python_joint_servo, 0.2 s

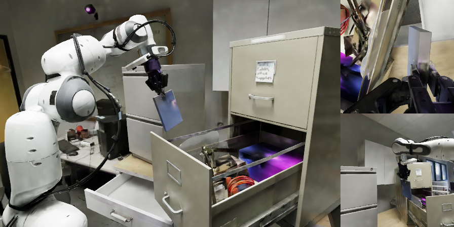R joints 8 3 -3 -67 -17 73 10, 536 -31 547, 7 -27 -96, 17 95 -26, 14. Camera -190 -546 674, 81 53 -23, 54 -84 -4
arm.servo_j([0.143, 0.056, -0.053, -1.168, -0.292, 1.277, 0.168])
arm.gripper.move(0.014)

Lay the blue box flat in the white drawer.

arm.servo_j([0.236, 0.088, 0.022, -1.302, -0.432, 1.338, 0.292])
arm.gripper.move(0.000)
